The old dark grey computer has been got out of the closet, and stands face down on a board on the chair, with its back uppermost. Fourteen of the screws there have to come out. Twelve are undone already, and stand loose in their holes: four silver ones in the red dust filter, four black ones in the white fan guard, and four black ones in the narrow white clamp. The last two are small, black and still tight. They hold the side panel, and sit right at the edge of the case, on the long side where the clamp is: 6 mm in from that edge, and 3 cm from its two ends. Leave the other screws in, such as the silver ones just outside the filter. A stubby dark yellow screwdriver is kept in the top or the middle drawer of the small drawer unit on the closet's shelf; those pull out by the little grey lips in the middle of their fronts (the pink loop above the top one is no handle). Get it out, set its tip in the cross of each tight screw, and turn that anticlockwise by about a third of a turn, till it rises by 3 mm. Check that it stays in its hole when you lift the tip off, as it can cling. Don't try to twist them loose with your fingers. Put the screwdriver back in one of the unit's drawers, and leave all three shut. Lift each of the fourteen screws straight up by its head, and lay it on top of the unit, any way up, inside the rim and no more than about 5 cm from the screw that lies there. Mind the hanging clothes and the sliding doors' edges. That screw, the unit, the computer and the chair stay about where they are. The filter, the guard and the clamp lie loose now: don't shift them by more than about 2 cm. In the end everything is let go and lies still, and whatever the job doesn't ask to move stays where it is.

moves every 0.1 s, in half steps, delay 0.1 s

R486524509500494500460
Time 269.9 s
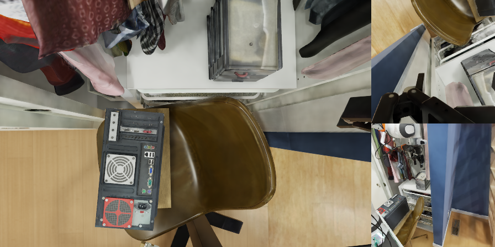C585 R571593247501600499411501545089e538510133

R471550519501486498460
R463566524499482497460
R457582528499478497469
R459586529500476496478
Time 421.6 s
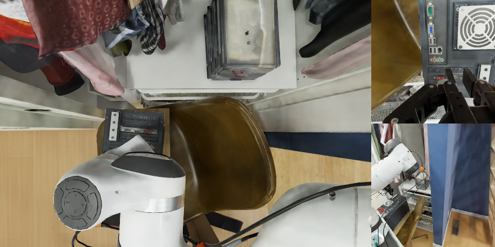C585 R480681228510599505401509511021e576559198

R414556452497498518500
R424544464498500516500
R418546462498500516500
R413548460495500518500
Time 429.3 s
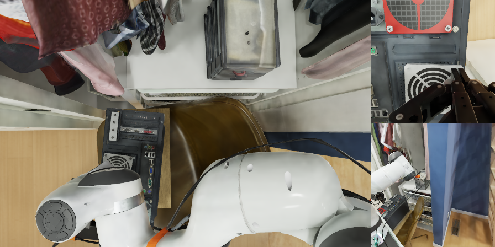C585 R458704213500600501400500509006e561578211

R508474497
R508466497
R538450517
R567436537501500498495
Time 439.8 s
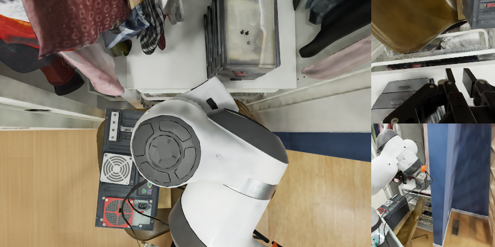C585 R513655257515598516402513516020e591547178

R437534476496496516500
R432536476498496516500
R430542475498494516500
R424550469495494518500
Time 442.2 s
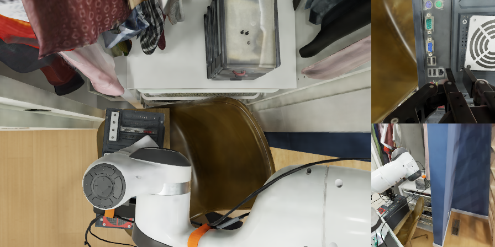C585 R482698226506600499401506511020e578571202

R452530514501496513500
R453528510501496513500
R452526507502496511500
R451526505502494511500
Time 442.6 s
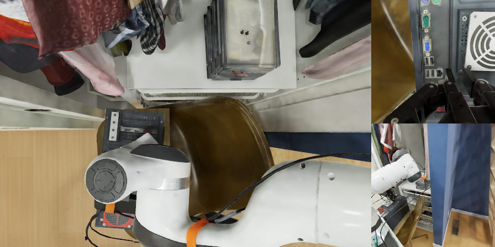C585 R483701228505600499401505512020e578573203

R450524502502494511500
R450524502502494511500
R452522503502496511500
R452522503502496511500
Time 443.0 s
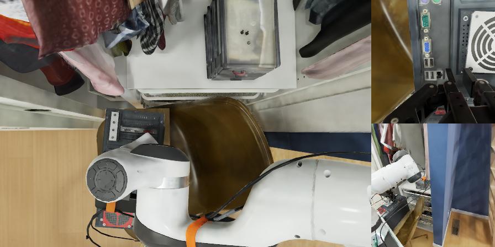C585 R482702228505600499401505511020e578574203

R452522503502496511500
R452520503502496511500
R452518503502496511500
R452516503502494511500
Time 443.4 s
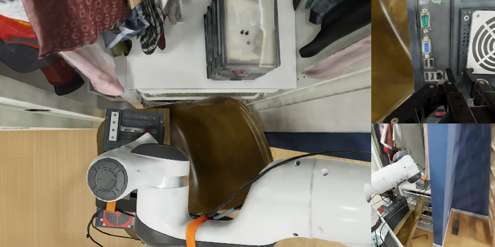C585 R482704228505600499401505512020e577575204

R452514503502494511500
R452514501500494511500
R460514499501496509500
R472510500500498506500
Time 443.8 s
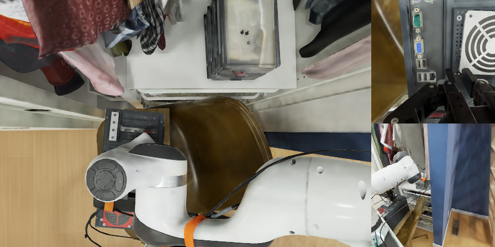C585 R478705228502600500400502510020e576577205

R485506501
R497502501
R503498503
R506498502
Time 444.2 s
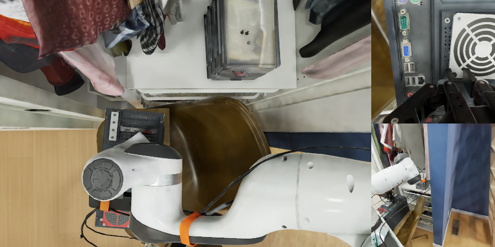C585 R476706228500600500400500509020e576579205

R506498500
R506498500
R504498500
R504498500
R505498498
R505498498
R505498498
R503498497
R503498497
R501498496
R501498496
R501498496
R501498496
R501498496
hold
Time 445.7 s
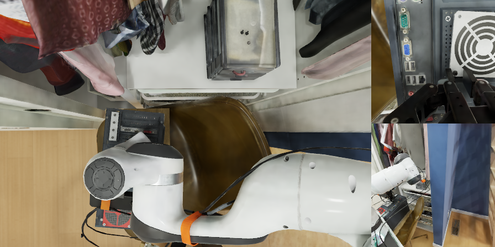C585 R476706228500600500400500510020e576579205

hold
hold
R503498503
R503498503
R501498503500500500480
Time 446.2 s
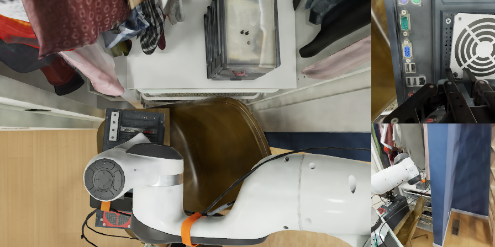C585 R476706228500600500400500510020e576579205

R501498503500500500480
R501498503500498500484
R499498502500498500493
R499498502500500500495
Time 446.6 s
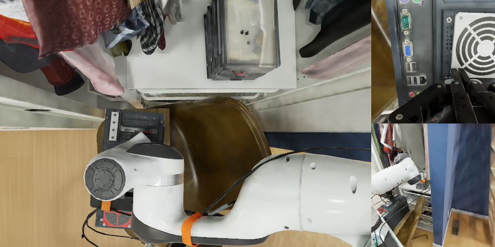C585 R477706228500600500400500509006e576579205

R500498500500500500495
R498498499500500500495
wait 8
R504498501
R506496500
R511494500
R516494498
R516492498
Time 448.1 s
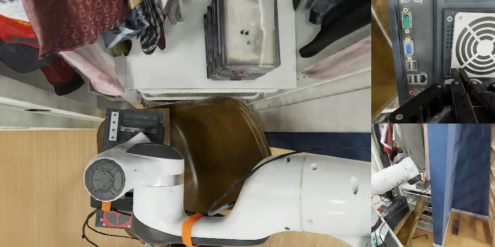C585 R477705228500600500400500509006e577578205

R516490498
R511490498
R507488498
R505486498
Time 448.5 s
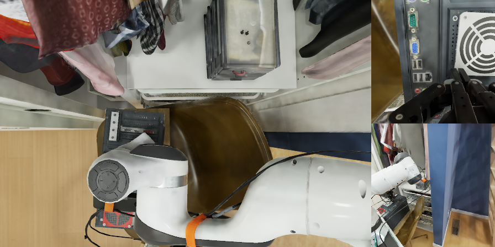C585 R479704228500600501400500509006e578577204

R503484497
R503476497
R503468497
R531440510499502497495
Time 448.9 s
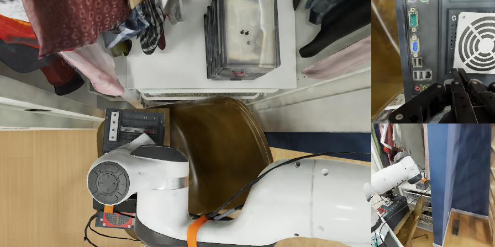C585 R478701228499600501400499509006e579575202

R560414523501502496495
R587392540507502492495
R605380551511504489495
R608380559511504487495
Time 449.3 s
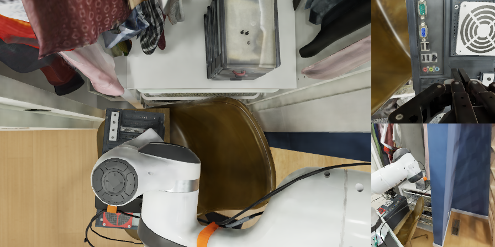C585 R485688234499600504401499510006e585567196

R606382564512504485495
R601386573514504486495
R597388578514504486495
R596390586514504486495
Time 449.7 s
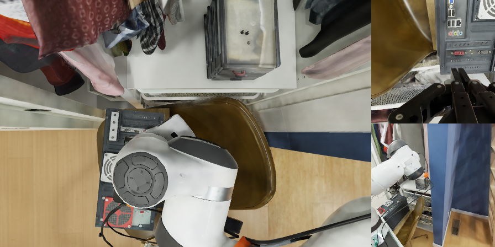C585 R499671244504599511401503512006e591556185

R595392592513506488495
R596396601513506488495
R599396611512508490495
R600400620512508490495
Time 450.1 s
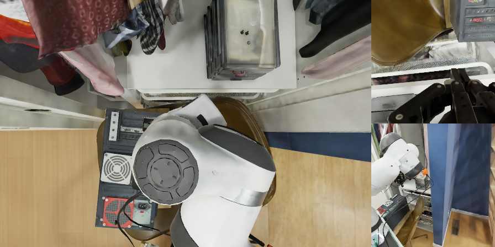C585 R511657256509598519401507514006e594549177

R600402624512508490495
R593416615512508492495
R585428603509508493495
R577440594507508492495
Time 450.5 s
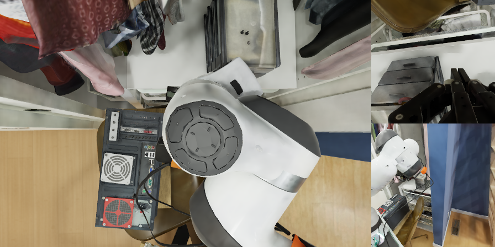C585 R523645272513596526402509516006e594546173

R564454574505508493495
R566460575505508493495
R571466579507508494495
R579468590507508494495
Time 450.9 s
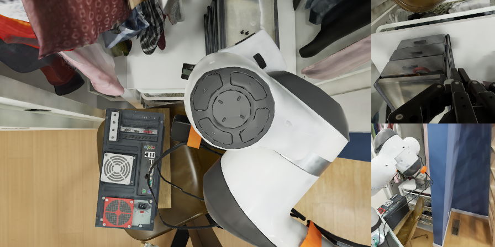C585 R529640280515594529402510518006e594546173

R572476579507506494495
R573488584507506494495
R570498580507506494495
R567504582507506494495
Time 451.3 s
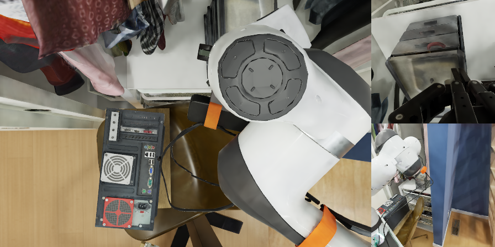C585 R536637288518593531403512519006e593546174

R563508576506506496495
R553508568505504498495
R546512558
R540516552
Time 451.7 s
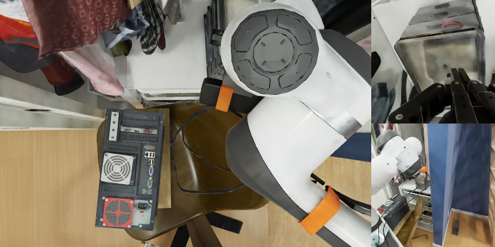C585 R542637295521592533403515521006e593547176

R538520547
R535522543
R533524543
R533524543502504505495
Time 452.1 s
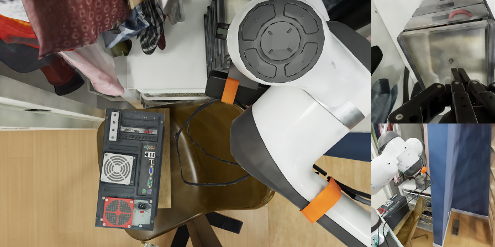C585 R544639297522592533403516521006e592548178

R532524540
R529522537
R526518532
R523516528
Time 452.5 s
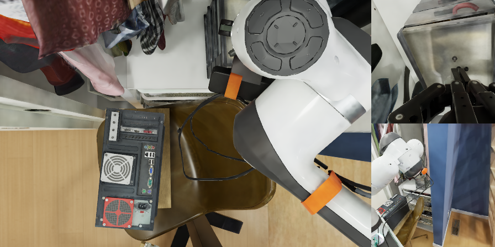C585 R546640299521592533403515521006e593549179

R522516528
R522516526
R522516526
R519514522
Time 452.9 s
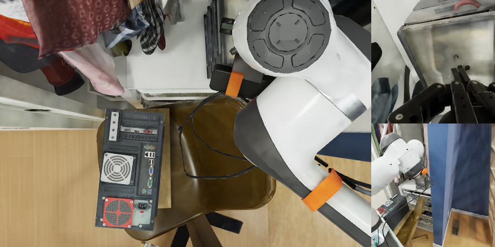C585 R547640300522592534404515522006e593550179

R511512515
R503506508
hold
hold
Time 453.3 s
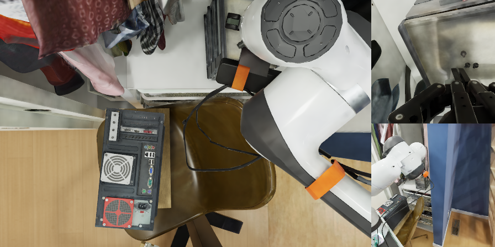C585 R549642303520592534403513522006e594553180

R499496497
R501494496
R503496497
R503496497
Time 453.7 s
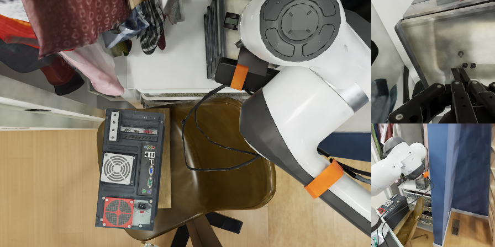C585 R548642303520592534403513522006e594553180

R503496497
R503496497
R503496497
R503496497
R503496497
R503496497
R501498496
R501500496
R500502496
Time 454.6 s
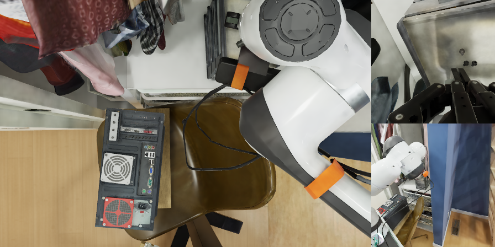C585 R548641303520592534403513522006e594553180

R500502496
R500502496
R500502496498500499515
R500502496498500499515
R500502496498500499514
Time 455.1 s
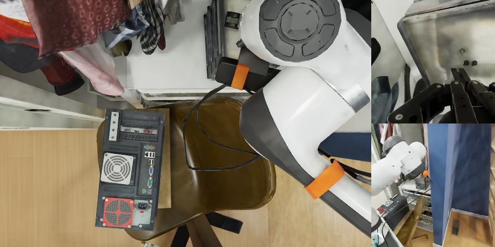C585 R548641303521592534403513522016e594552180

R500502496498500499505
R500502496
R501502496
hold
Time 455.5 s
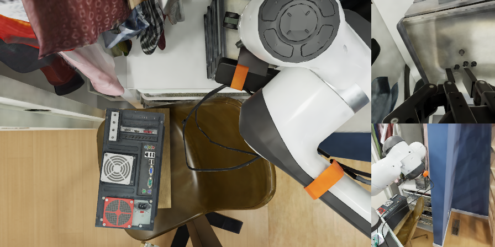C585 R548642303521592534403513522021e594552180

hold
hold
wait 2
R479488481497500501500
R459474463497500503500
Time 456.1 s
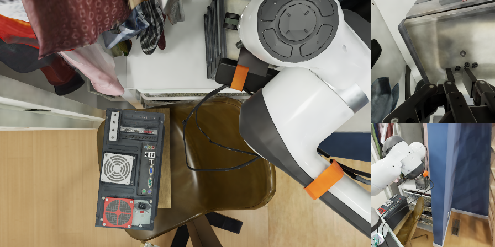C585 R548642302521592533403514522021e593552180

R449468455
R441470443495500502500
R440478434495500502500
R437486429494500504500
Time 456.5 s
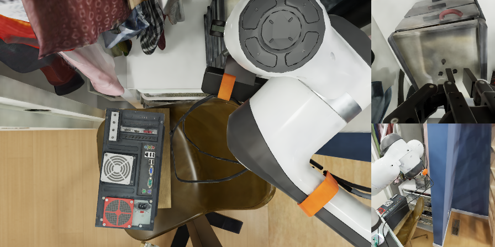C585 R539638295519593531403513520021e593549179

R456490447
R456498447497500503500
R452502445496500505500
R442506439493500506500
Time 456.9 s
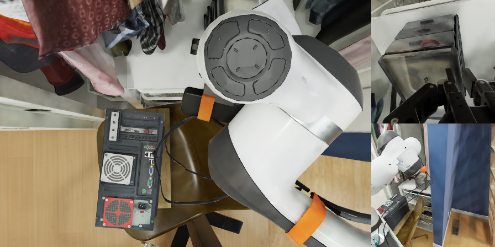C585 R531639286517595528403513518021e592547177

R455502455496502505500
R453504454496502505500
R449508455496500505500
R439514447496500505500
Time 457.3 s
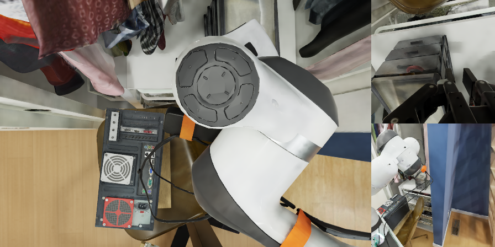C585 R524643278515596524402511517021e592547177

R450508462
R446512462498500506500
R442516463498500506500
R434522455497500507500
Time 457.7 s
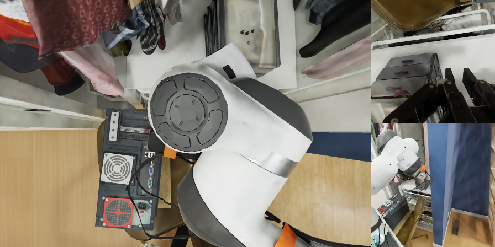C585 R517647269515597521402511516021e591547178

R445514470498500506500
R441522469497500507500
R439528470496500509500
R429536462496500511500
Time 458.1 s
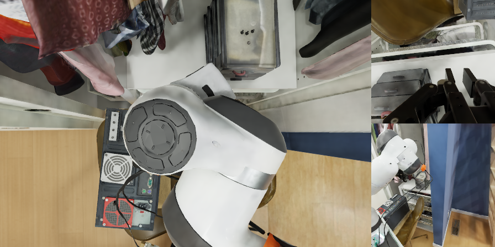C585 R511651262514597518402512515021e589547180

R437528474498500510500
R430530475498498512500
R424534475497498514500
R416544468496498516500
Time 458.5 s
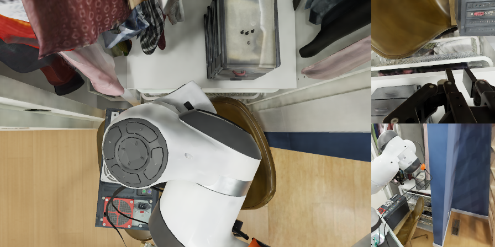C585 R505657255515598514402513515021e587548183

R427534478498498516500
R422538479498498516500
R420540480498496516500
R412550473497496518500
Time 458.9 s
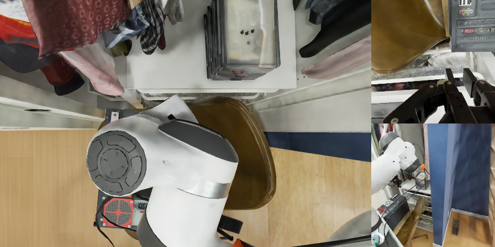C585 R499663248513599510402512514021e585550187

R421538483500496517500
R417544481500496517500
R414548480500496517500
R407556475498496516500
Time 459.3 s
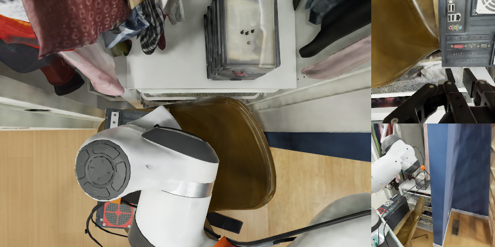C585 R492670243511599507401510513021e582553191

R418544484500498517500
R414546484498498516500
R409550486498498516500
R401560484497496518500
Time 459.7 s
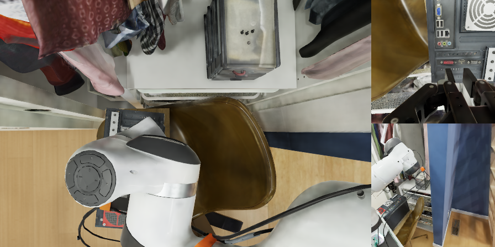C585 R485677237510599504401509512021e579557196

R411548492498496516500
R407554490498496516500
R405558491495498518500
R398566487495498518500
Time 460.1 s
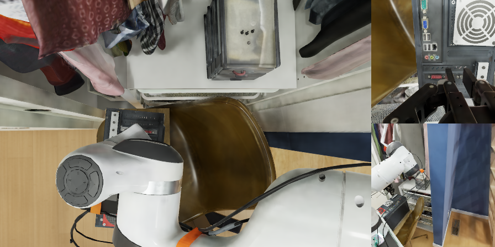C585 R478685233508600502401507510021e574563201

R409554491496498516500
R407558492498498516500
R408556495499498515500
R410556495501498515500
